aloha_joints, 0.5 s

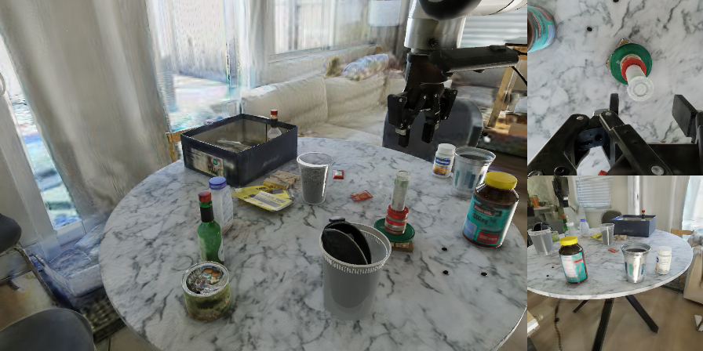R joints 3 -15 -17 -139 -5 124 7, 439 -107 253, -2 1 -100, 30 95 0, 55. Camera 122 503 499, 72 -53 -45, -61 -79 -3
[0.061, -0.256, -0.293, -2.418, -0.080, 2.168, 0.118, 0.63]

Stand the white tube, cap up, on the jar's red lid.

[0.047, -0.360, -0.280, -2.466, -0.109, 2.130, 0.145, 1.00]
